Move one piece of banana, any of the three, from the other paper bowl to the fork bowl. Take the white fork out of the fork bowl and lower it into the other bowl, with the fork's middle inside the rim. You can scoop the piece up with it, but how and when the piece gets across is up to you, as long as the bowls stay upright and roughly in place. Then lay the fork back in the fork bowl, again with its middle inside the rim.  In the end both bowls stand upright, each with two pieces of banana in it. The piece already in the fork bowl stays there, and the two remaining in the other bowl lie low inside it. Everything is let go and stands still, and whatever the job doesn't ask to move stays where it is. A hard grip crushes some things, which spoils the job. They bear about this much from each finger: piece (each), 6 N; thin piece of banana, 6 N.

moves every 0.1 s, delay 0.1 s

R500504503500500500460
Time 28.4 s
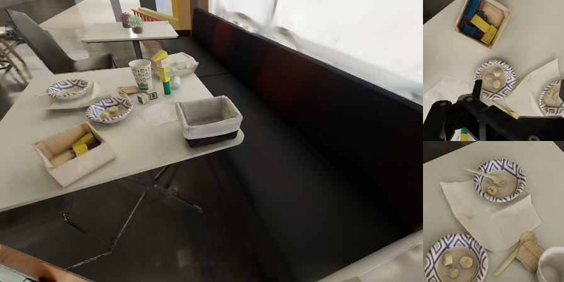C544 R409509348489599500403489522088e367427239

R501507507500499499460
R502518517500498499460
R502527527500497498463
R502535533500495497473
R502539537500495497482
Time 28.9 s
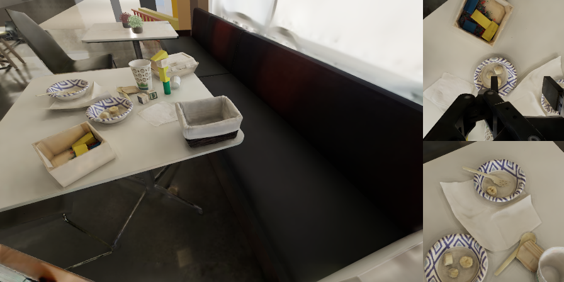C544 R410513352490600500403490521051e368426243

R503539537500494497491
R504538536500495497500
R504538535500495498500
R505537536500495498500
R504529530500495498500
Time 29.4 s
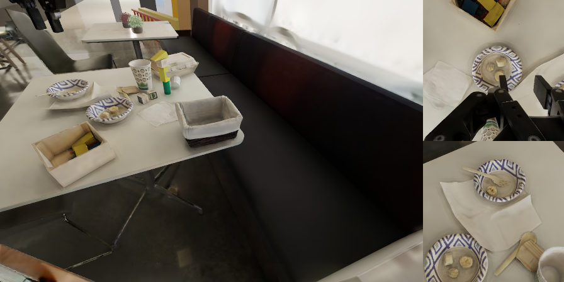C544 R410527363494600499402494516037e372425257

R504529531500495498500
R503530532501495498500
R503534535501495498500
R503529530501496498500
R503531530500496498500
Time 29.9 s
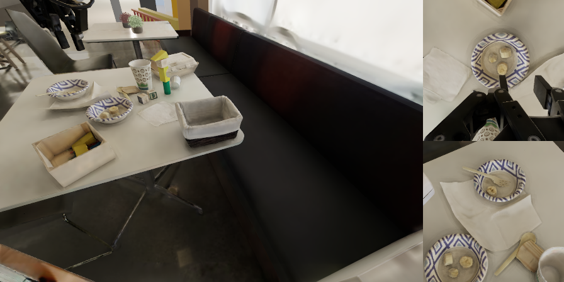C544 R411539373497600499401497512037e374426270

R503533532500496498500
R504536534501495498500
R503528528501496499500
R503532525500496499500
R502534523501497499500
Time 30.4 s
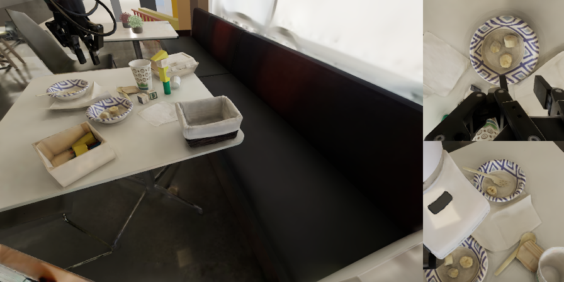C544 R412552382499600499400499508037e377429283

R502532521501497499500
R501538517
R500539513
R500534510
R499530508
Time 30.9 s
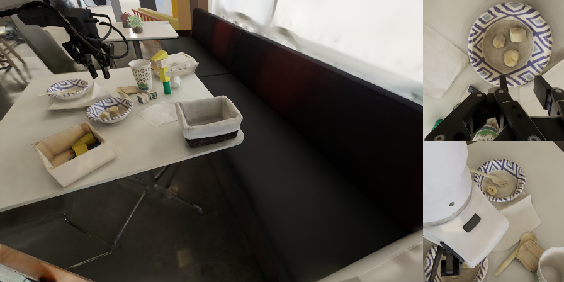C544 R413565386501600499400501506037e379434293

R499524508
R499520507
R499516507
R498513506
R498511506
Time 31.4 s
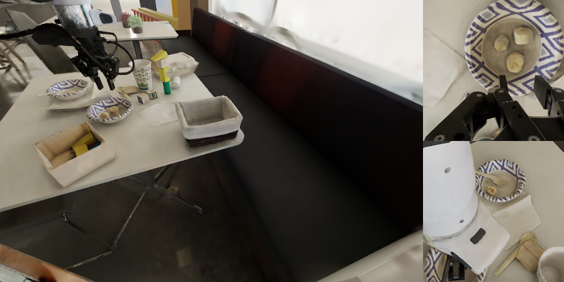C544 R413574387501600498400502506037e380437299

R498510506
R498510505
R498508505
R498507505
R499507505
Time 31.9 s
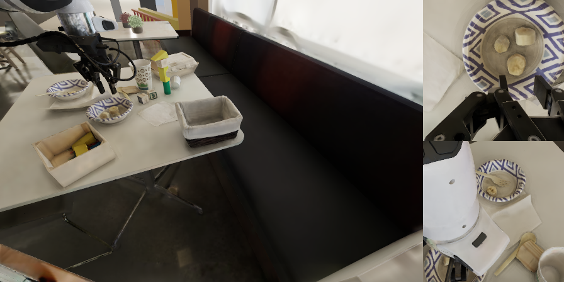C544 R413578387501600498400502506037e380438301

R499504505
R499503505
R499501505
R499500505
R499500505
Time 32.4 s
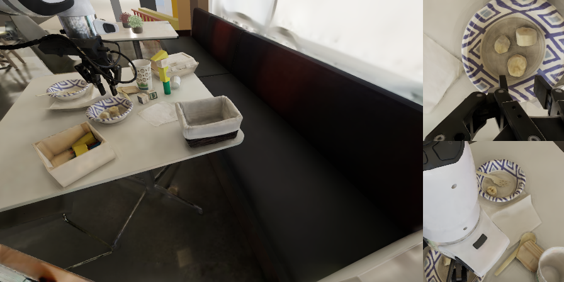C544 R413579387501600498400502506037e380439302

R498500504
R499501503
R499501502
hold
hold
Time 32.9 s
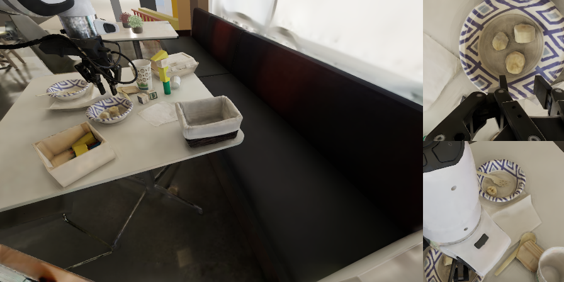C544 R412579388500600500400500505037e380439302

hold
hold
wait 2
R500505499500497500500
R499511497500495500500
R499523496500493500500
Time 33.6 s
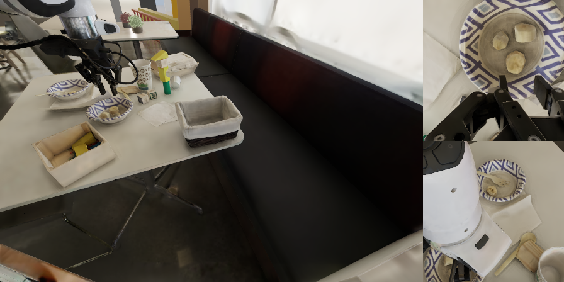C544 R413579388500600500400500504037e381440303

R498532494500493500500
R498537492500495500500
R497538491500497500500
R497532492
R498525493
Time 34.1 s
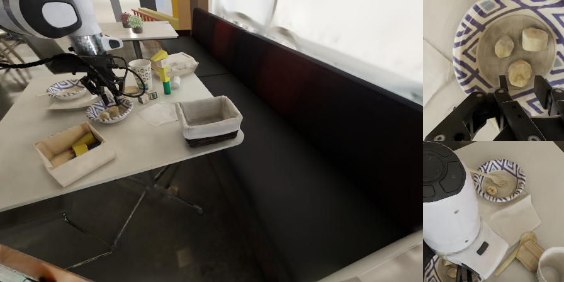C544 R412590387500600500400500497037e383444308

R498515494
R498508494
R498502494
R498499493
R498499493
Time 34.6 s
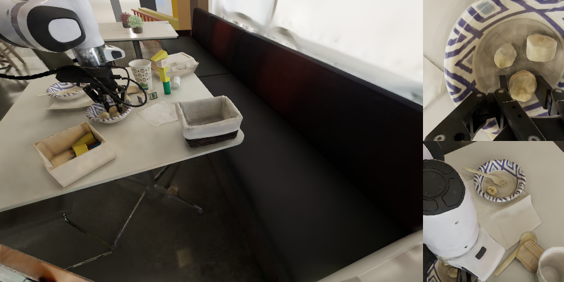C544 R412596387500600500400500497037e384447311

R498499493
R498498493
R498498494
R498498494
R498498494
R498497495500500500491
R498496496500500500491
R498497497499500500494
R499497498
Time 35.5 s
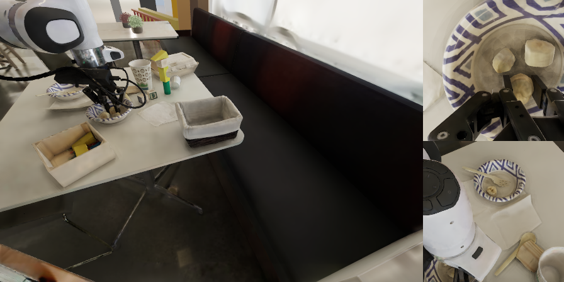C544 R411596385500600500400500497029e383446311

hold
hold
hold
hold
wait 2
R499495498
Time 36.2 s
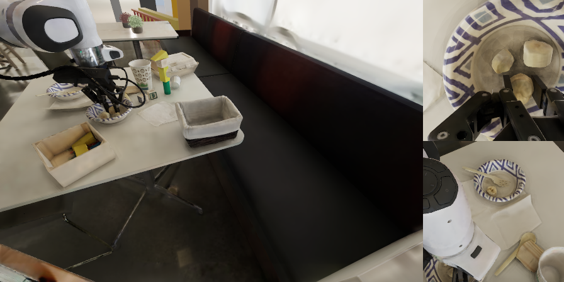C544 R411595385500600500400500497029e383446310

R499490496
R499475497
R499463498
R492456504500502499500
R485454509500503499500
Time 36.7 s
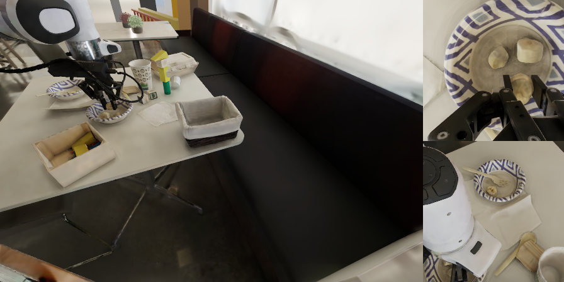C544 R410590385499600499400499497029e382443307

R475466515500505499500
R468479520500507498500
R470491522499507498500
R470499526499507498500
R471503530499508498500
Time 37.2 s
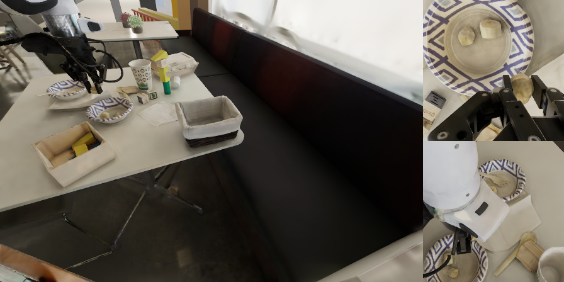C544 R399578390498600500400498502029e377438302

R470505534499508498500
R480507528499507498500
R478509530499507498500
R477509531499507498500
R473508534499508498500
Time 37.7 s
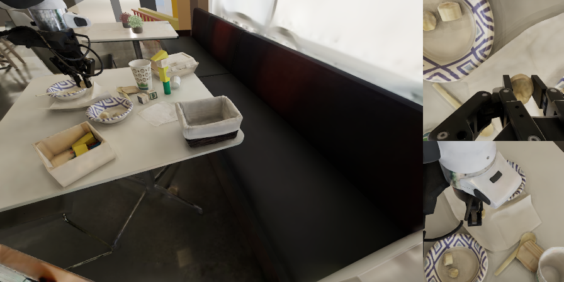C544 R387577398498600501400498509029e373440305

R468508537499508498500
R465509539499508498500
R471509535499507498500
R474510533499507498500
R479510530499506498500
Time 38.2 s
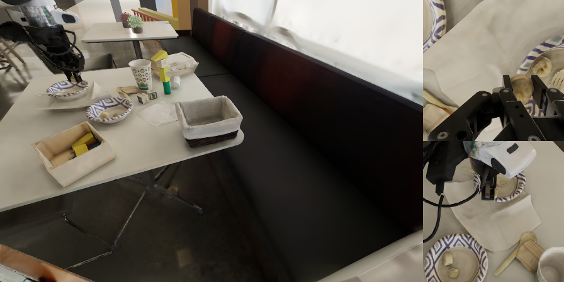C544 R373576408498600501401498517029e369444310

R483510528499506498500
R487510524499505498500
R489510522499505498500
R491509519499504498500
R493509517499504498500
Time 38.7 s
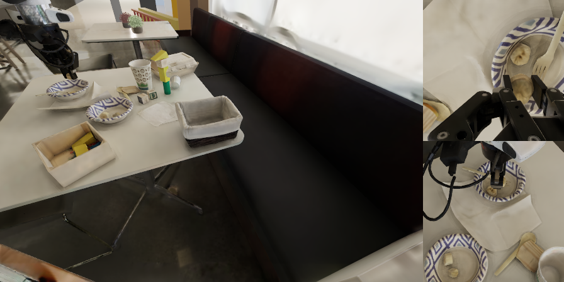C544 R366577414498600500402498522029e366447313

R494509516499503498500
R495509515499503498500
R496509514499503498500
R496509513500503498500
R496509513500502498500
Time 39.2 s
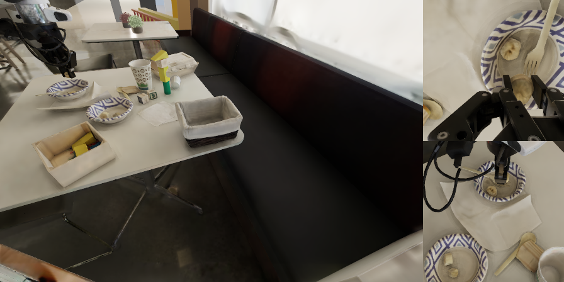C544 R363577416498600500403498524029e365449315

R498509511500502498500
R500509510499502498500
R501510509499502498500
R502510508
R502509508
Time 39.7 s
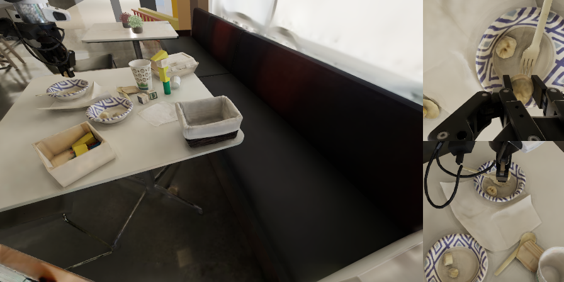C544 R362577417498600500403498525029e364449316

R502509508
R502508507
R501506506
R501504503
R500501501
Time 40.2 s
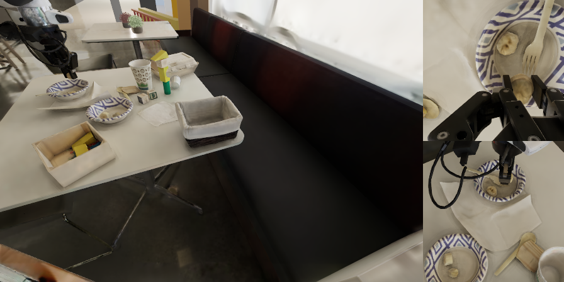C544 R362579420500600499403500526029e364451318

hold
R500497499
R500497498
R500498498
R500498498
R500498498
R500498498
R500498498
R500498498
R500498498
R500499498
R501499498
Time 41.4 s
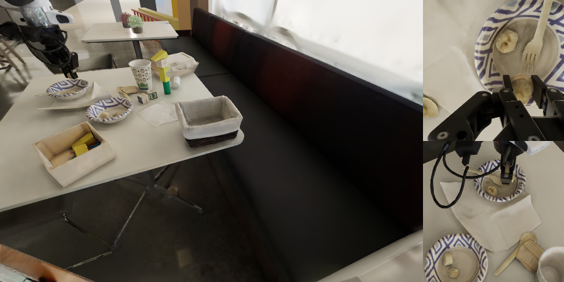C544 R362579420500600499403500526029e364452318

R501500498
R501501497
R501501497
R501501498
hold
hold
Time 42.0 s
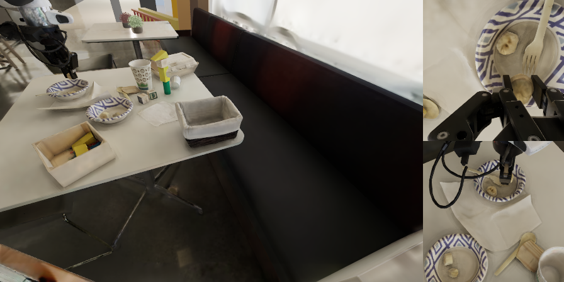C544 R362579419500600499404500526029e364452318

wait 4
R499502501
R498505501
R498515500
R498523500
R498523501
R499526503
R500525504
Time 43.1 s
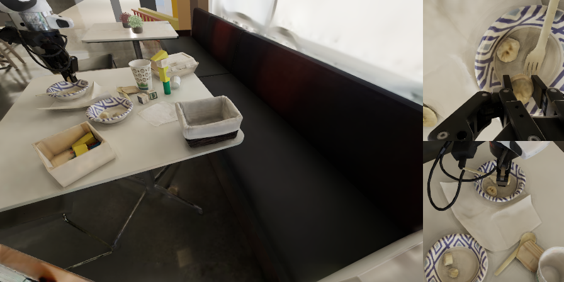C544 R362583417500600499403500526029e364452318

R500524505
R500521505
R500519505
R500517506
R500517506
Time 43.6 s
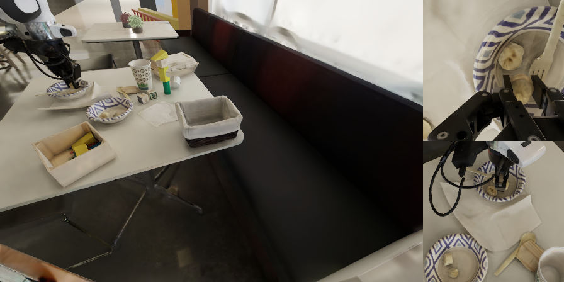C544 R362588417500600498403500526029e364455320

R500516506
R500514505
R500512505
R500510504
R500508503
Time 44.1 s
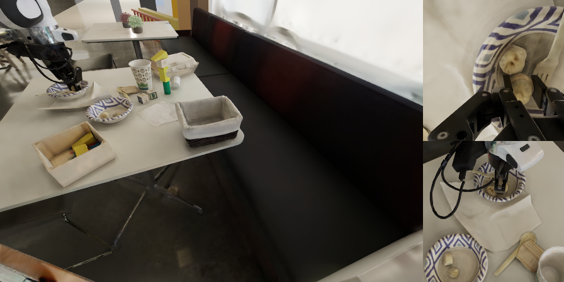C544 R362591416500600498403500526029e364456321

R500507503
R500507504
R500506504
R499506505
R499506505
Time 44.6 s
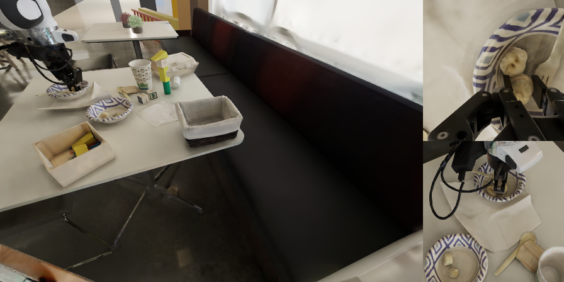C544 R362592416500600499403500526029e364456322

R500506504
R500505504
R500503503
R499501503
R499500503
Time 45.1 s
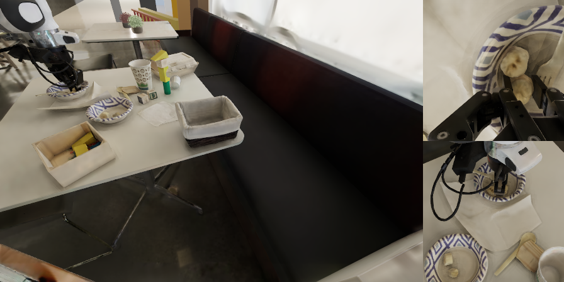C544 R362593416500600499403500526029e364457322

R499499503
R499499503
R499500502
hold
hold
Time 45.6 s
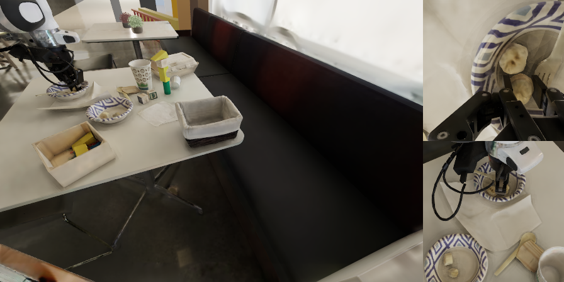C544 R362593417500600500403500526029e364457322

hold
hold
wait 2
R500499499500499500507
R500499499500499500507
R500499499500500500505
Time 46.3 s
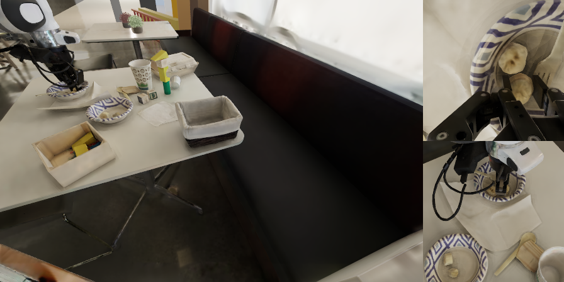C544 R362594418500600500404500526033e364457323

hold
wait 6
R500494496
R500489494
R500476494
R500464492
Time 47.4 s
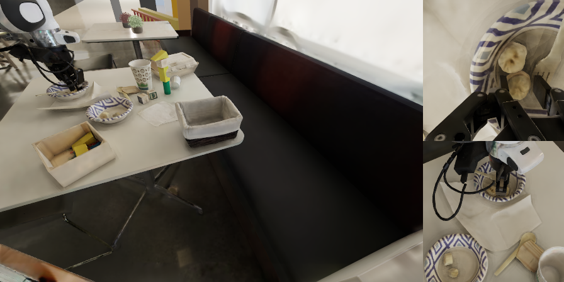C544 R362593418500600500404499526036e364457322

R493459483
R487460474499501499500
R479472462499502499500
R473484454499504499500
R472492449499505499500
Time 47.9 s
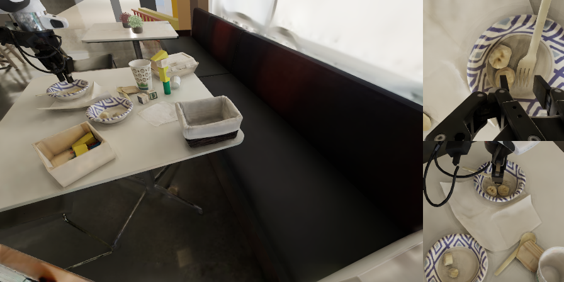C544 R357581414499600500403499526036e363450316

R473498451500505499500
R477499457502504498500
R482499464502504499500
R489498473502504499500
R494502480503503499500
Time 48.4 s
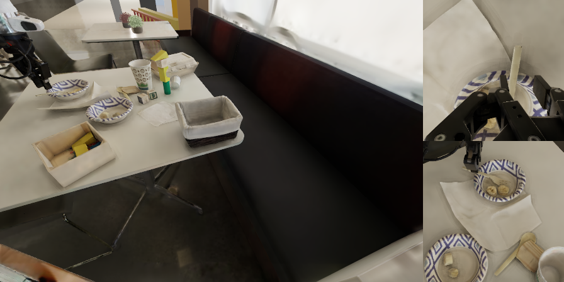C544 R347581400499600497404500529036e360444309

R497506486503503499500
R498509488503502499500
R498507491502502499500
R499507494502502499500
R499507497503502499500
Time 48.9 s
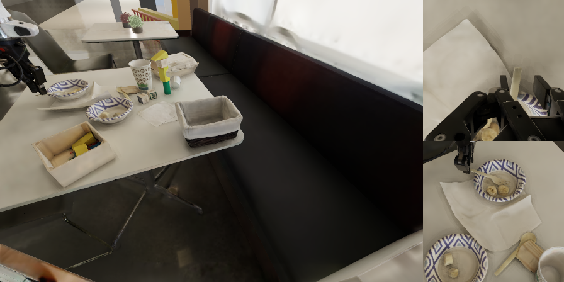C544 R345584395499600497405500530036e359442307

R500509498503502499500
R499509499503502499500
R499508499
R499508500
R499506499
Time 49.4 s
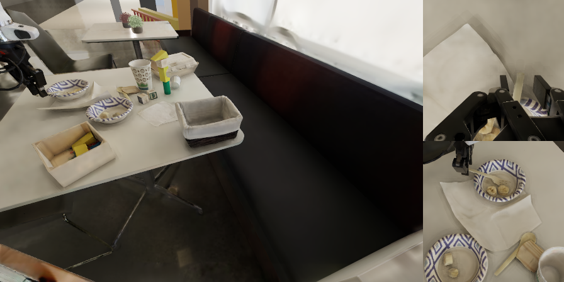C544 R346585394499600498405500531036e359443307

R499505498
R499504499
R499503499
R499503500
R499502500
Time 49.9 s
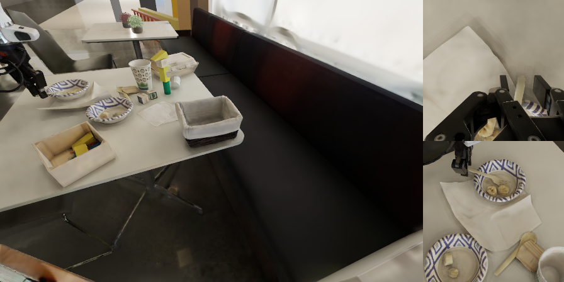C544 R346586393499600498405500531036e359443308

R499502501
R499502500
hold
hold
hold
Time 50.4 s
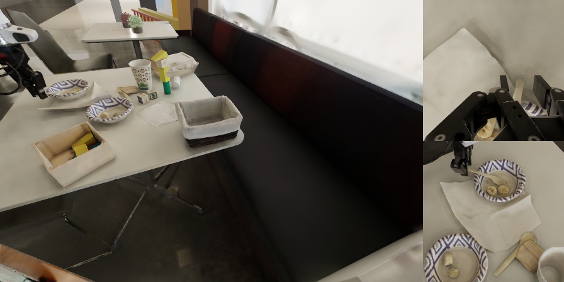C544 R345587393499600500405499532036e359443307

hold
hold
hold
R501499500500499500464
R501499500500500500464
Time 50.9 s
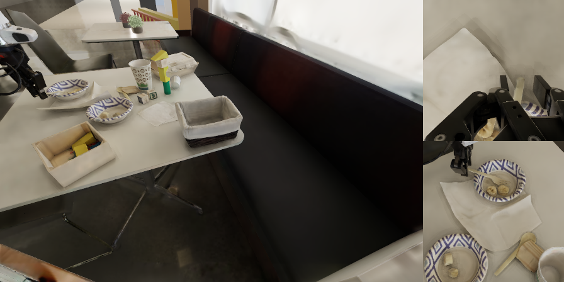C544 R345587393500600500405500532034e358443307

R501499500500500500467
R501499500500500500477
R501499500500500500486
R501499500500500500491
R501499500500500500491
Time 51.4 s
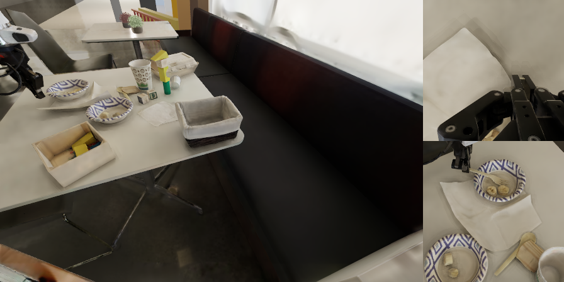C544 R345587393500600500405500532008e359442307

R501499500500500500491
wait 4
R501494498
R501489496
R501476495
R501465494
R508462491498503500491
R514464488498507500491
R528476483498514500491
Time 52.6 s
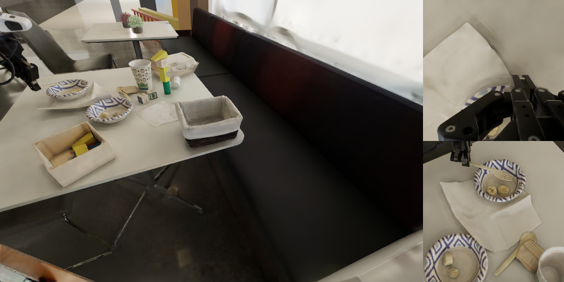C544 R346578394499600502406499533008e360439303

R538487479498520500491
R544496476497524500491
R545499475497526500491
R532499480498520501491
R530499482499520501491
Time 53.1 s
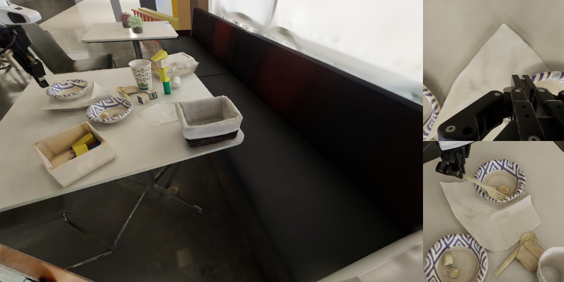C544 R361574389501600501416500555008e364435296

R531498483500522501491
R524498486500519501491
R529498486500520502491
R532498485501522502491
R525499489501519502491
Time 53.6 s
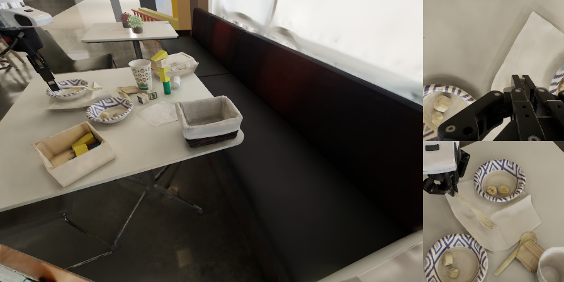C544 R373574383502600499432502573008e367433293

R529499487501520502491
R531499487501523502491
R522499490501518502491
R519500491501515502491
R515500493501513502491
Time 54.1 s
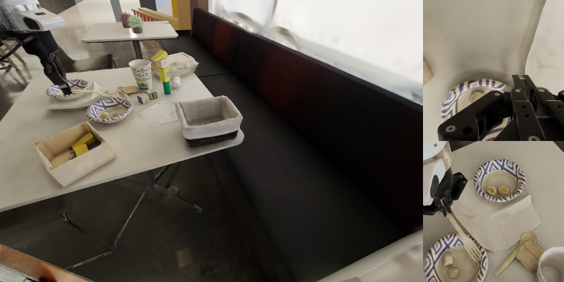C544 R386574379502600499451502587008e370432291

R508509495501510502491
R503517496501507502491
R499523497501504502491
R497526499501503501491
R497526500
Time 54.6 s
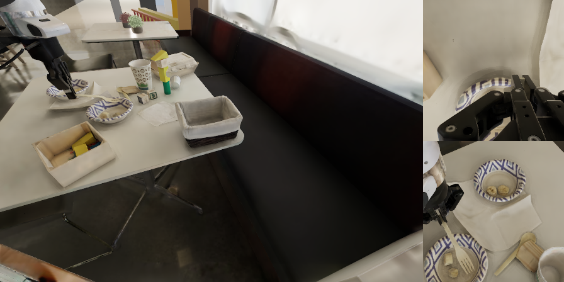C544 R390577376501600499459501591008e371432292

R497522502
R496519503
R496516503
R496515503
R496514503
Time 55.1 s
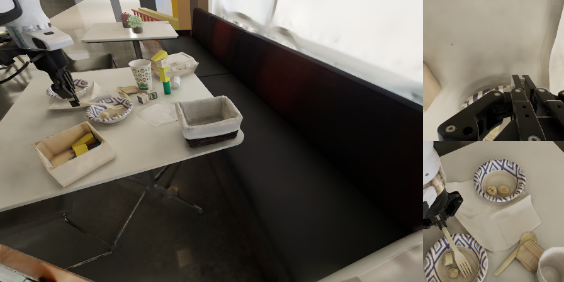C544 R390583375502600499461501592008e370434296

R496513503
R497511502
R497509501
R497507500
R497506501
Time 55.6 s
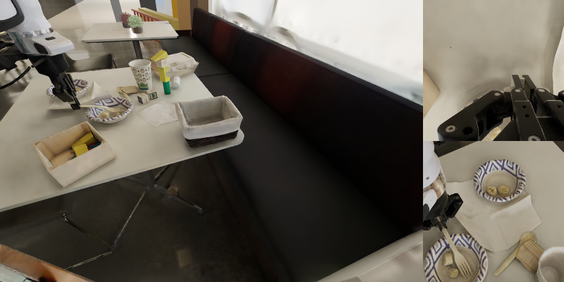C544 R389585374502600499461501592008e370435297

R497505502
R497505503
R497504503
R497504503
R498504502
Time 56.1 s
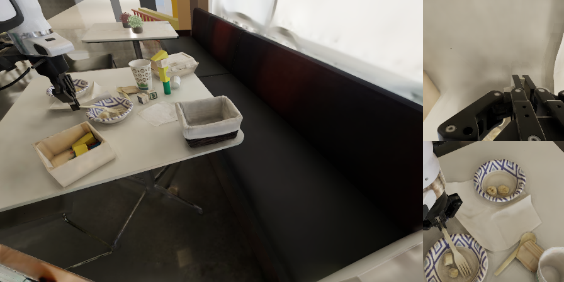C544 R389585374501600500461501592008e370435297

R499504502
R500503502
R500501502
R501500502
R500499502
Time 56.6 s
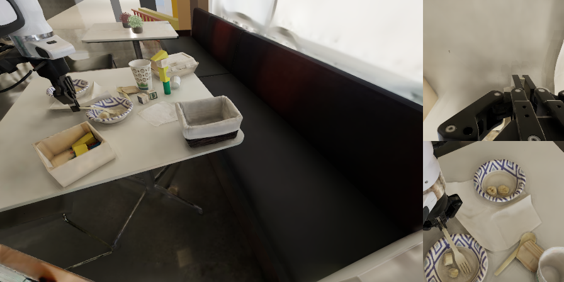C544 R388587374500600500460500592008e370436298

R500499502
R500499502
hold
hold
hold
hold
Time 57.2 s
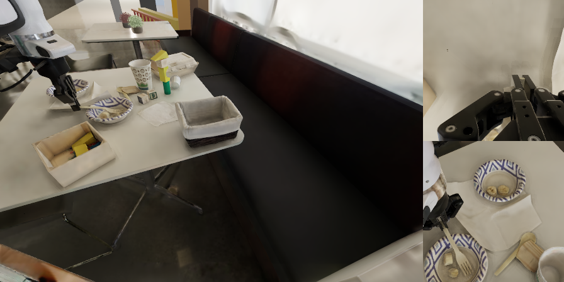C544 R389586375500600500460500592008e370435298

hold
R500496497
R499491495
R499478495
R499465495
R495458497499497500491
R491456498499495500491
R481466503499489499491
R471478507499484499491
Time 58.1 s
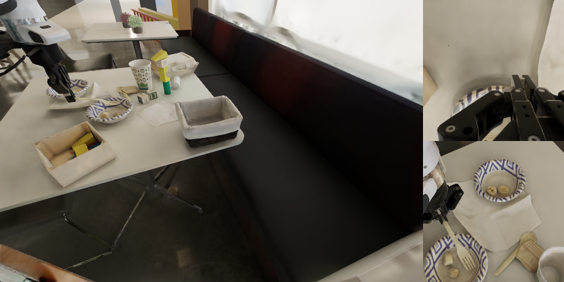C544 R387578376499600501457499590008e370433293

R462488511499479499491
R458495514498475499491
R470497510498481498491
R471499513498480498491
R471500515498478498491
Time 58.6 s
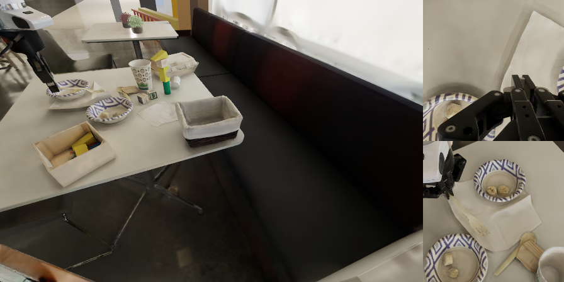C544 R373573382498600501437498578008e368432291

R478501512498482498491
R474501514498481498491
R470501516498478497491
R477501513499482497491
R473501515499481497491
